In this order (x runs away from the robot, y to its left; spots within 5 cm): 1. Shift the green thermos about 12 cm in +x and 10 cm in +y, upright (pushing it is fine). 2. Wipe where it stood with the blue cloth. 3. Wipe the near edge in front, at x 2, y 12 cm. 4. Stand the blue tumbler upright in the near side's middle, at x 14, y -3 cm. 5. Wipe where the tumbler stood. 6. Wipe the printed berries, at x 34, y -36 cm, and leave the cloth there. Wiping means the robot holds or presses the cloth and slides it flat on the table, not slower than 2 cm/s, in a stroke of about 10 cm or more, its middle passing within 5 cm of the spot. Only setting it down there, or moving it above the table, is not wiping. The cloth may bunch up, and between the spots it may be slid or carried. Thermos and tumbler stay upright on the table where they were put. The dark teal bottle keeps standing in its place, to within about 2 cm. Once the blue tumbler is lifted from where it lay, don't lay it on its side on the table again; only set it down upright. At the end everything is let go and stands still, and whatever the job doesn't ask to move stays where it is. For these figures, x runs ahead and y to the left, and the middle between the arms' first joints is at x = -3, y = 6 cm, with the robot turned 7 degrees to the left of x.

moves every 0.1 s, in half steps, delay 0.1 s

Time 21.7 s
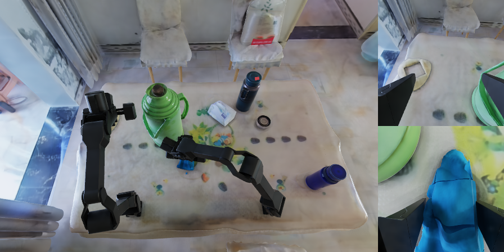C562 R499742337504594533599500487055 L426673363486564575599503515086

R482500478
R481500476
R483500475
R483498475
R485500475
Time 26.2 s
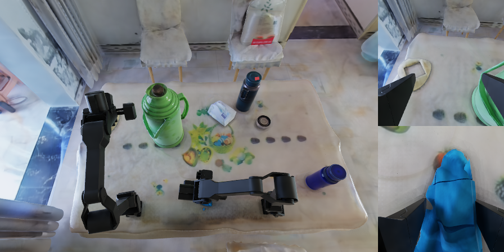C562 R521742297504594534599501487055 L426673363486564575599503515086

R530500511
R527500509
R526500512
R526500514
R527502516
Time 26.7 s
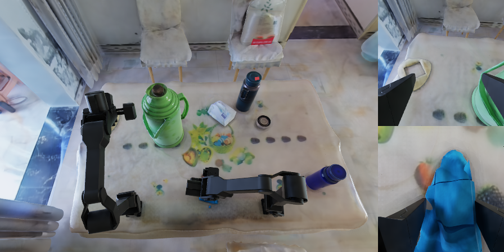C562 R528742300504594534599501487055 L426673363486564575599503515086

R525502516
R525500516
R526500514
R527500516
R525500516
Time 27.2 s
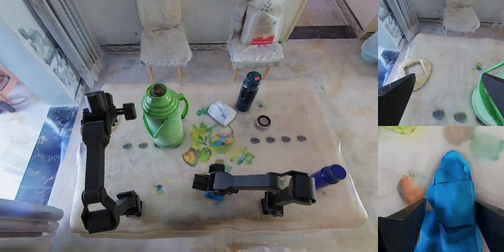C562 R534742304503594533599501487055 L426673363486564575599503515086

R525500516
R527500516
R527500516502500500500
R527500516
R525500516
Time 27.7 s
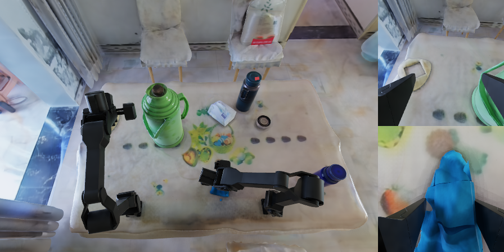C562 R540742307503594534599501487055 L426673363486564575599503515086

R527500516
R525500516
R527500516
R517500508
R517500510
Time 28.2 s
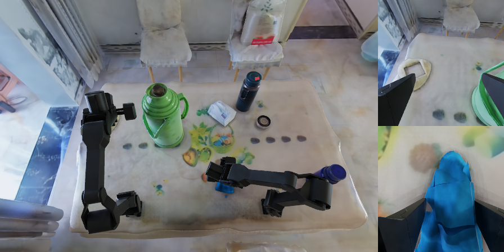C562 R546742311503594534599501487055 L426673363486564575599503515086

R520500513
R527500516
R524498514
R527500516501500498500
R527500516
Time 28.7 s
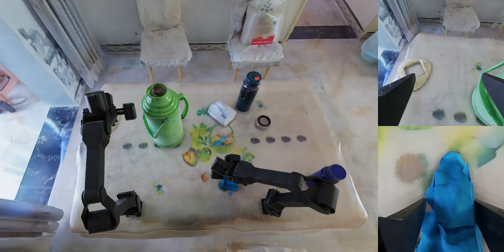C562 R552742314503594533599501487055 L426673363486564575599503515086

R527500516
R526500514
R515500509
R517500508
R521500511
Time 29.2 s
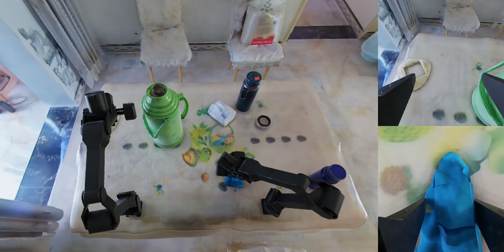C562 R557742317504594534599501487055 L426673363486564575599503515086

R528500511
R528500511
R528500513
R528500513
R528500511502500500500
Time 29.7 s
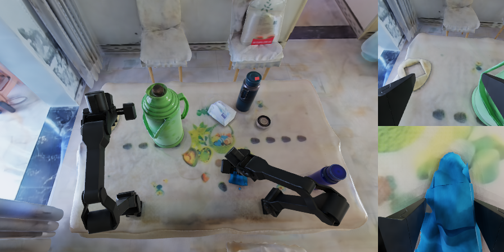C562 R564742320503594533599501487055 L426673363486564575599503515086

R528500511
R518500508
R518500506
R522500507
R531500507
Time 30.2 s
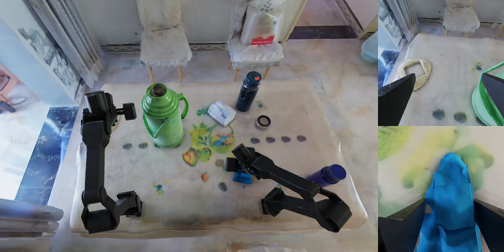C562 R569742322503594534599502487055 L426673363486564575599503515086

R529500507
R529500509
R529500509501500498500
R529500509
R529500507
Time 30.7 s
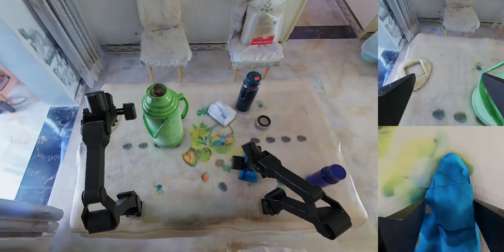C562 R576742324503594534599501487055 L426673363486564575599503515086

R520500505
R519500503
R524500504
R530500505
R530500505
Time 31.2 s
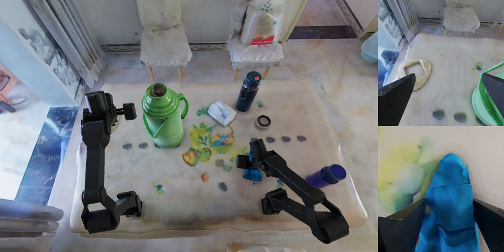C562 R582742325503594534599502487055 L426673363486564575599503515086

R530500505
R530500505
R531500507501500498500
R531500507
R519500503
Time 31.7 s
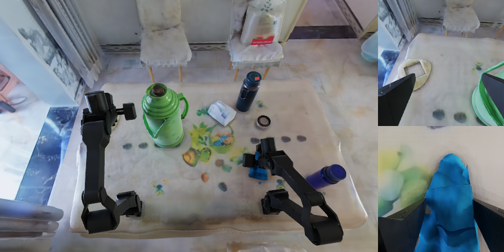C562 R589742327504594535599501487055 L426673363486564575599503515086

R519500503
R524500504
R530500505
R530500505
R524500504
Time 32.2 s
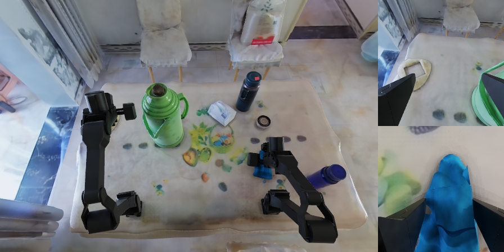C562 R595742327503594535599502487055 L426673363486564575599503515086

R511488501500500498529
R502474501500500498529
R500468502500500500517
R502470500
R500472494
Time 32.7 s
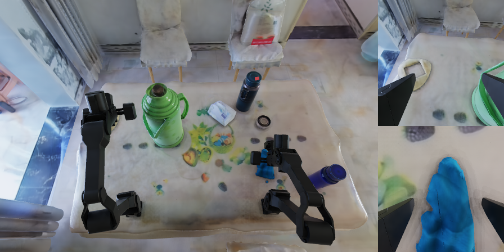C562 R596737327503594534599501487084 L426673363486564575599503515086

R499472488
R498472486
R498474486
R500484492
R501494498
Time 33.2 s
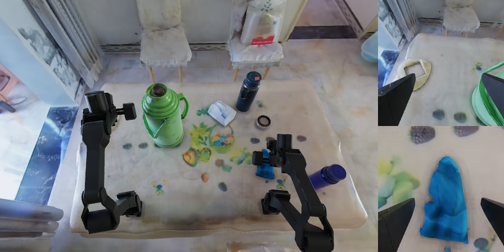C562 R596732324503594534599501487084 L426673363486564575599503515086

hold
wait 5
R510494499503508497500
R542480495511526493500
R580462483521550486500
R610446463528572482500
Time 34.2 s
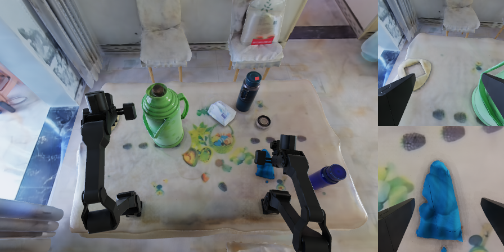C562 R603727324514590540596498471084 L426673363486564575599503515086

R624438437533586477500
R620434413535592475500
R604436397534590473500
R578446393528582474500
R551458408523566478500
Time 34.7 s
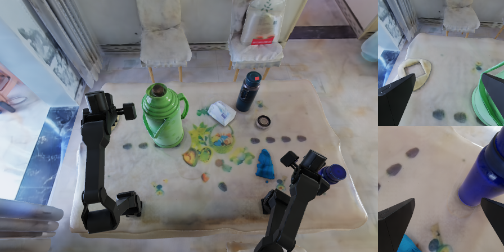C562 R630712303563570534549498413084 L426673363486564575599503515086

R526474442515540486500
R510490475507516494500
R502498493
hold
hold
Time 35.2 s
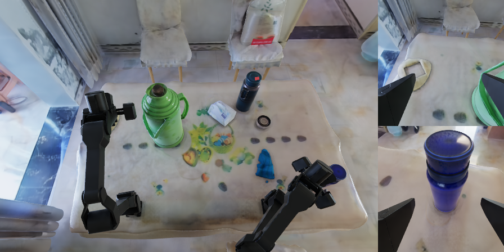C562 R634708296573562527533503406084 L426673363486564575599503515086

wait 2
R511504503
R522508507
R525510510
R527510509
R527510508
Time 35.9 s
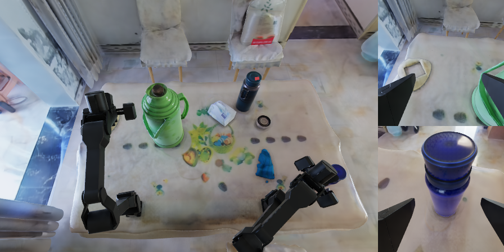C562 R638710297573562527532503405084 L426673363486564575599503515086

R522510507
R523510509498500500500
R525510508
R527510508
R527512508
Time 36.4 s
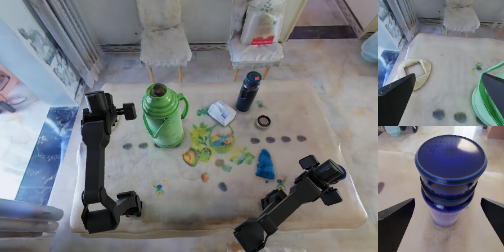C562 R645712299573563526532502405084 L426673363486564575599503515086

R527510509
R522510507
R518506506
R514506507
R509504504500500498494
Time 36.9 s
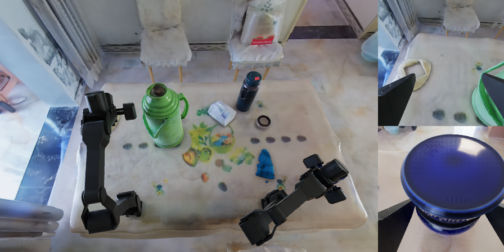C562 R650715301572564526532502405084 L426673363486564575599503515086

R502502501500500498494
R500502500500500500488
R500500500500500500488
R500500500500500500488
R500500500500500500488
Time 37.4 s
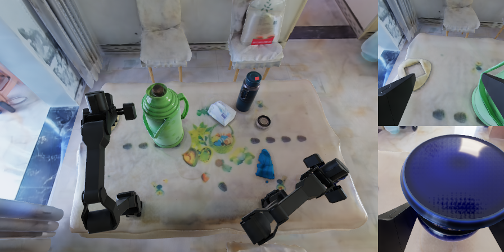C562 R650715301573564526533502406071 L426673363486564575599503515086

R500500500500500500488
R500500500500500500488
R500500500500500500494
R500500500500500500494
R500488500500500500494
